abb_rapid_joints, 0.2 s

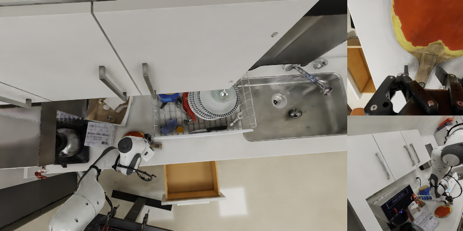R joints 29 47 -32 -105 16 148 68, 646 -57 16, 3 -23 -97, 97 23 -3, 60. Camera 670 -182 1167, 16 3 -99, 19 -98 1
MoveAbsJ [28.7,47.5,-32.1,-105.1,15.8,147.6,67.8], vmax, fine, tool0;
g_MoveTo 60.0;

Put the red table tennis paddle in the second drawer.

MoveAbsJ [28.0,47.5,-31.4,-105.2,16.5,149.5,66.9], vmax, fine, tool0;
g_MoveTo 19.7;
